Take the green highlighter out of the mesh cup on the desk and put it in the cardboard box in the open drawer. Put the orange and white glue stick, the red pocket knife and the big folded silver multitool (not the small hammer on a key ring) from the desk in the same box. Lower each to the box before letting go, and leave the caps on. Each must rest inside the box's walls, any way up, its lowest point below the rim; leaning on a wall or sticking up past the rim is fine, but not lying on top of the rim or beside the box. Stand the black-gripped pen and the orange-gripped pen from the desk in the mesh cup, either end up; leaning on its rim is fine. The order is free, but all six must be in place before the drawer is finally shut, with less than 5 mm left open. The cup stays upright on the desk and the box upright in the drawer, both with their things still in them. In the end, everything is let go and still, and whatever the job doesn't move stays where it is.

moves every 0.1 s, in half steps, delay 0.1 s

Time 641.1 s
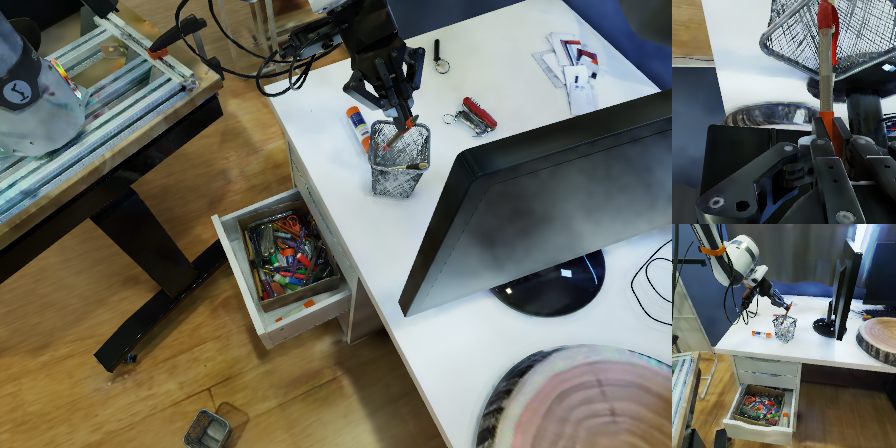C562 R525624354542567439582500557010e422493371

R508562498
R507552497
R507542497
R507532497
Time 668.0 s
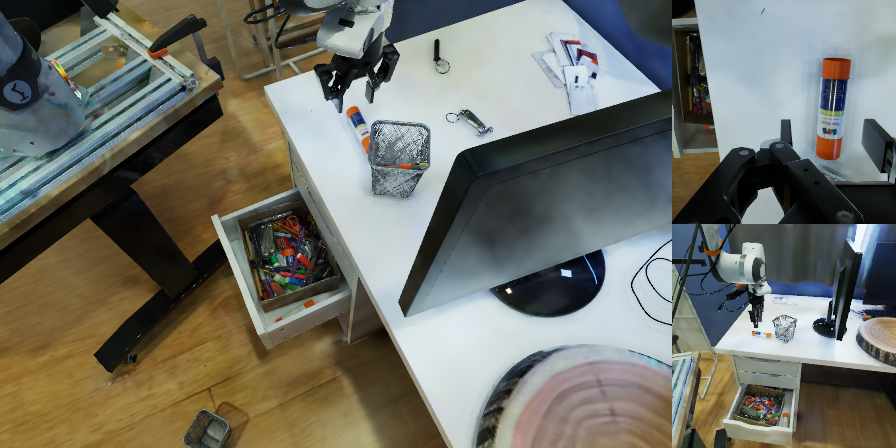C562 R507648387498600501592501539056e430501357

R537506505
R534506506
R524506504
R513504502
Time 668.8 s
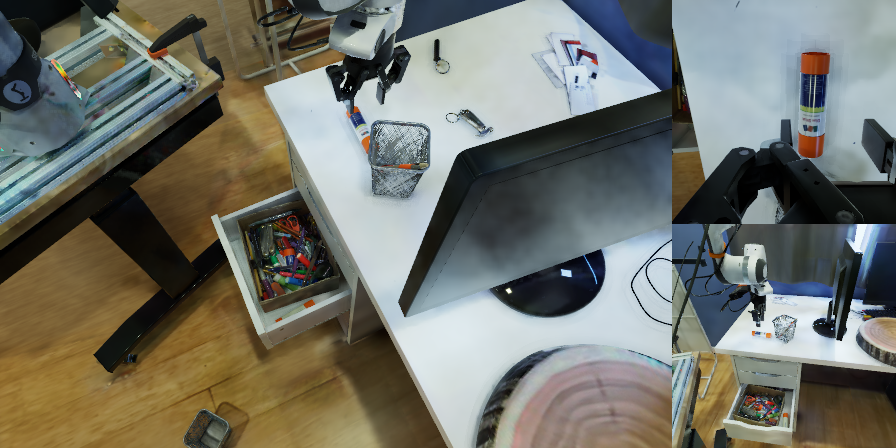C562 R512649388500600500593500538056e433504357

R496496499
R496496499
R496496499
R496496499
R496496499
R496496499
R499516497
R502534497
R502554497
R506568502
R511564505
R516560508506502499500
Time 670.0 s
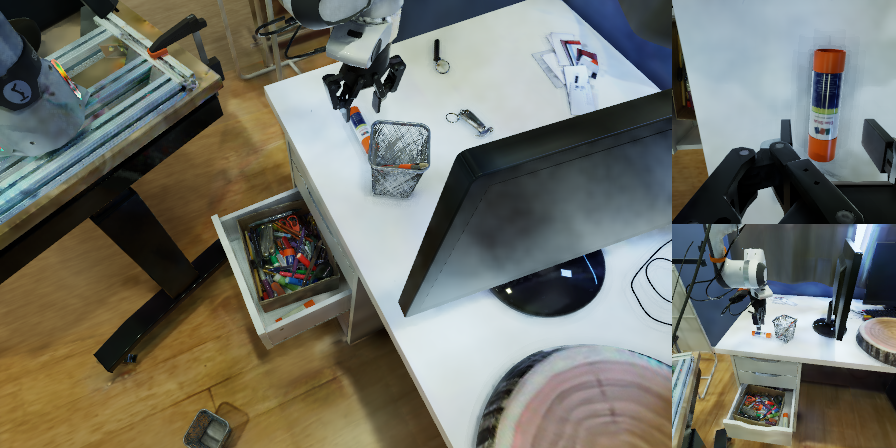C562 R510654386499600498592502538056e435506357

R519552508507502497500
R521546509505502496500
R521538509505502496500
R518534509505502496500
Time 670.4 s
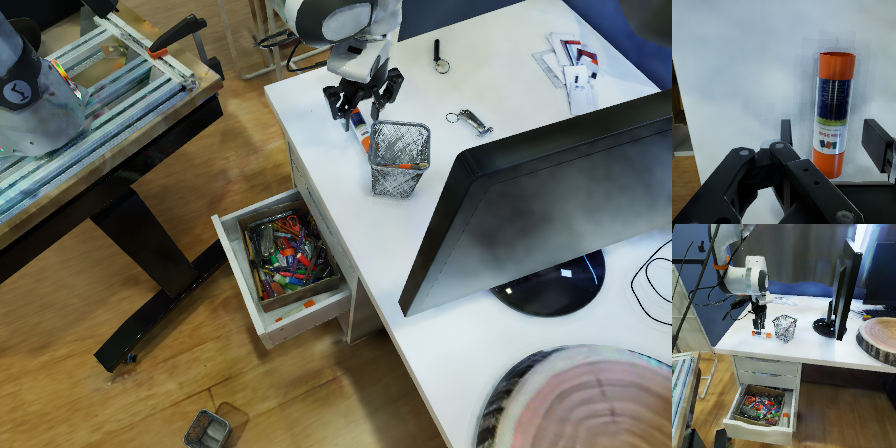C562 R510660386498600498592503538056e438509357

R515532510505500496500
R513530509505500496500
R513530509505500496500
R512530508505502496500
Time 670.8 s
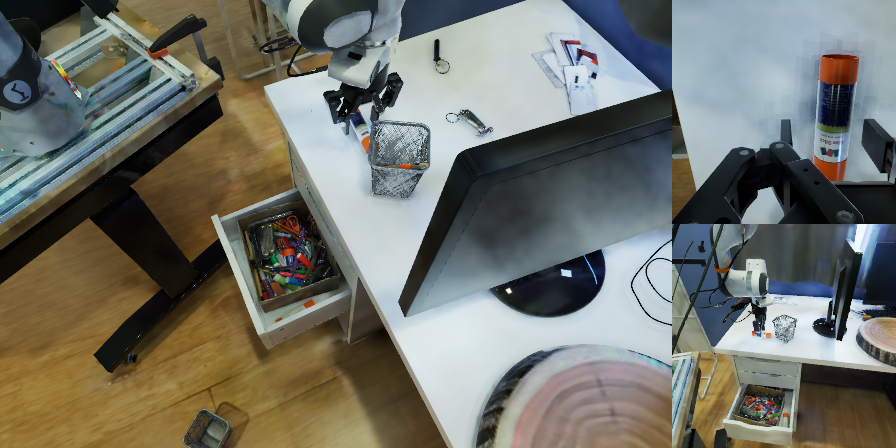C562 R510662386498600498592503538056e439511357

R513528509505502496500
R512526508505502496500
R513522509503500495500
R514520507503500495500
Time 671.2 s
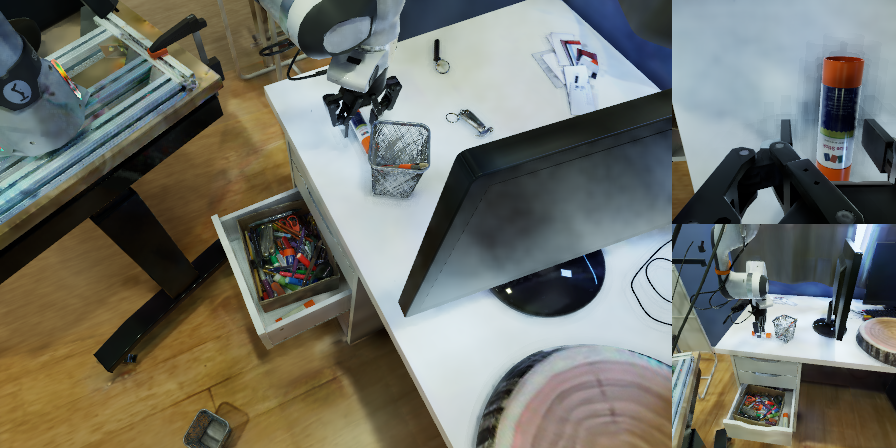C562 R509664386498600498593503538056e440512357

R514518507505500496500
R513516509505500496500
R514516507505502496460
R513516509505502496460
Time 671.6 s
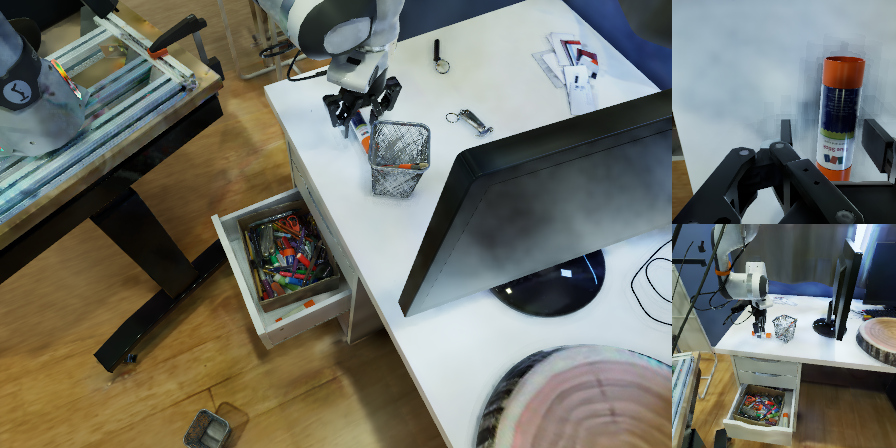C562 R510664386498600498592503538054e440513357

R512516508505500496460
R508512505504500498460
R505506503501500498467
R502504501500500500473
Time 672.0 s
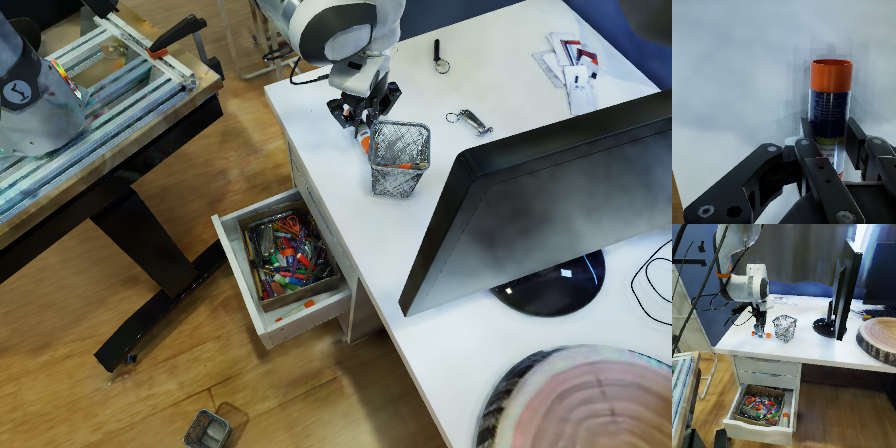C562 R511666387500600500593500538027e441514357

R500504500500500500473
R500504500500500500473
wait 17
R493476500
R491448499
R484402495
R479358491
R448362471501502503490
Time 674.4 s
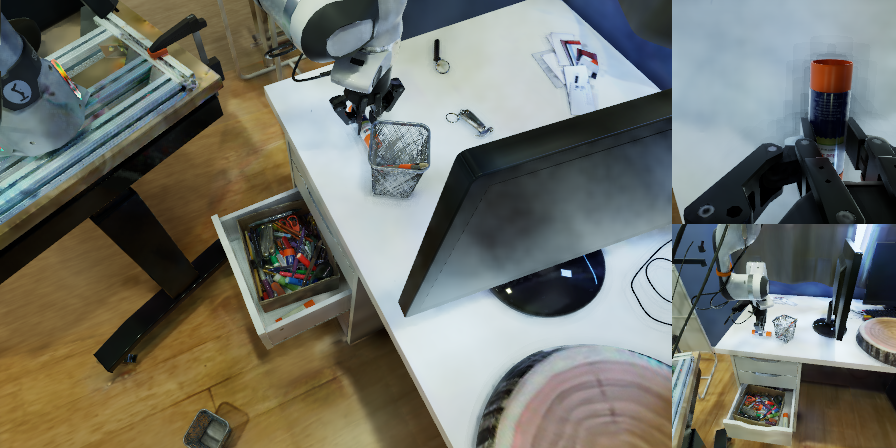C562 R513663388501600501593498537027e440512357

R413384450
R386414437497500508490
R397444449497498508490
R397458452498500506490
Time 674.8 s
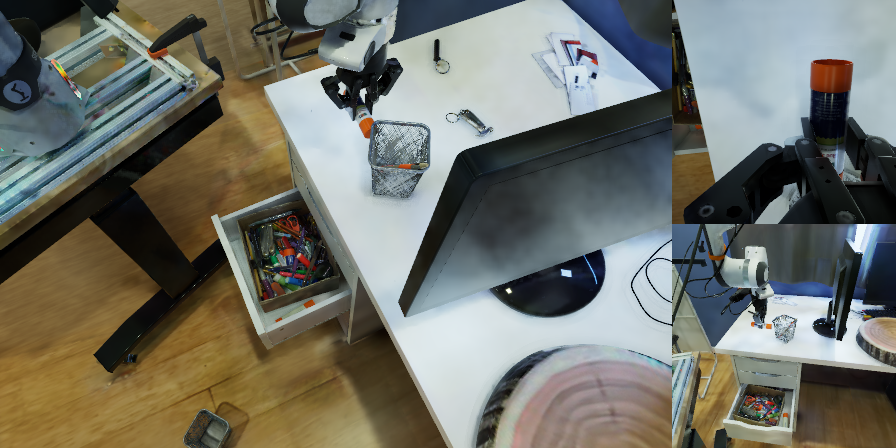C562 R508650383502600501594498535027e430502355

R399466453
R392470449502500504490
R409470457
R407470452
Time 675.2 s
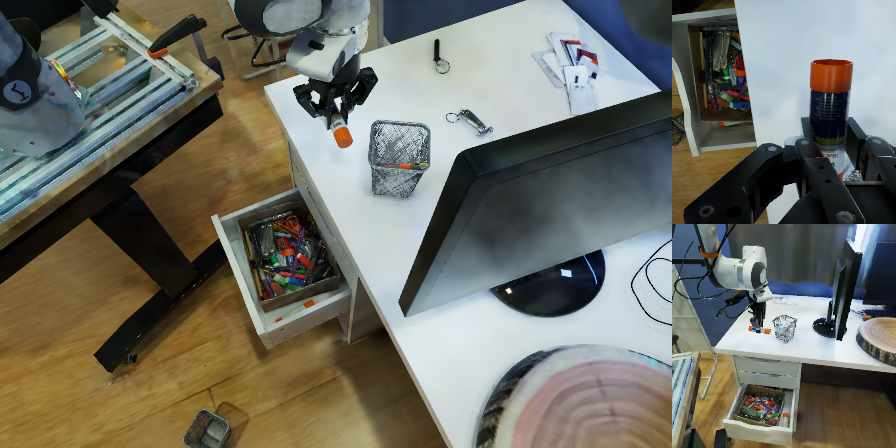C562 R497649377500600502594500534027e424497354

R406470450500500500490
R396472447
R411472456
R409478453499500502490
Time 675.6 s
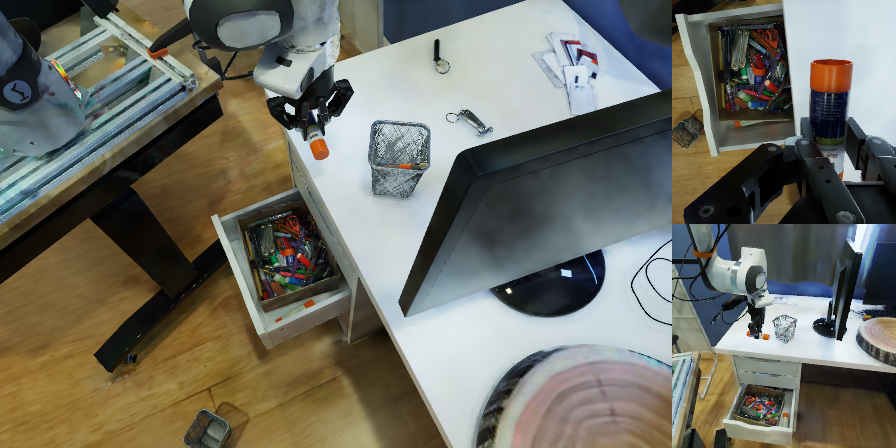C562 R489648372500600503594499533027e419494352

R407486449
R401492443499502502490
R417490451
R421504449
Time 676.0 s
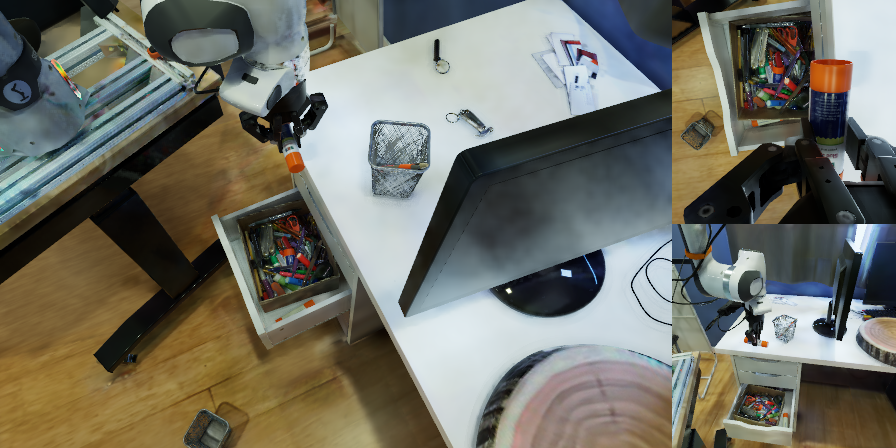C562 R477649365499600505595500531027e414491351

R423518445497502501490
R420530440
R434524455
R448540466502502501490
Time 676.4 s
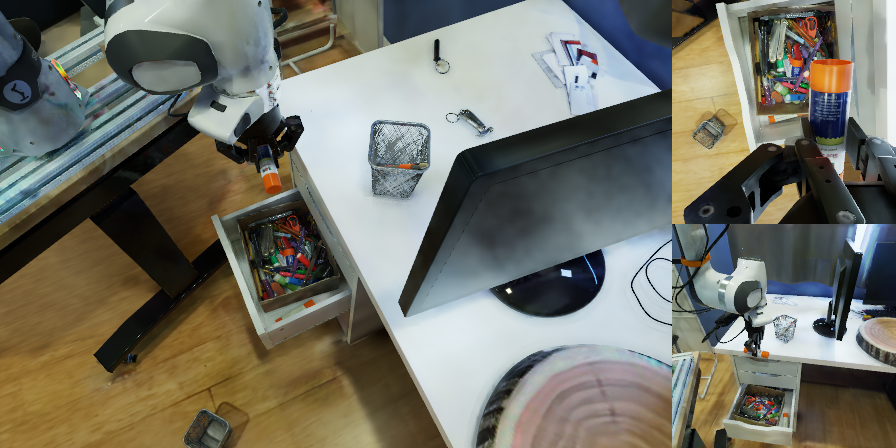C562 R470653358499600504596500530027e413491349

R461554475
R464570474502504501490
R474558481
R487566484
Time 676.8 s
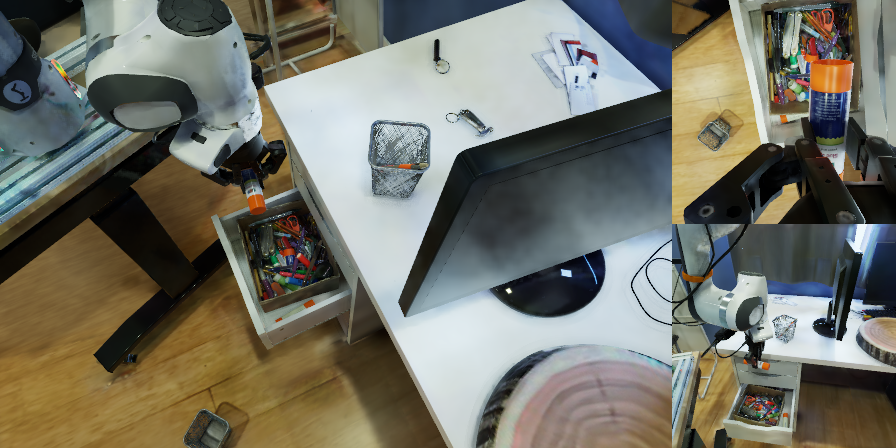C562 R463660352499600505596499529027e417495346

R499572483501502503490
R503582481502504501490
R504566486
R506572487
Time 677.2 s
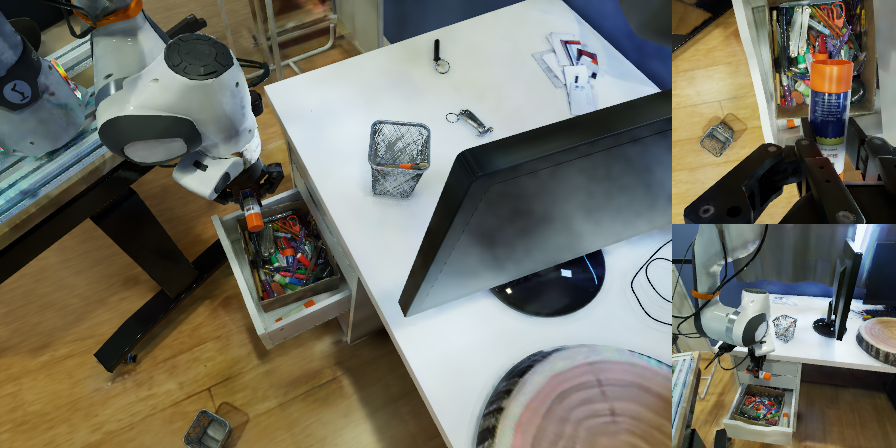C562 R460672349498600506596500527027e428505344

R509578487
R513586484500502500490
R514568490
R514574490502504501490
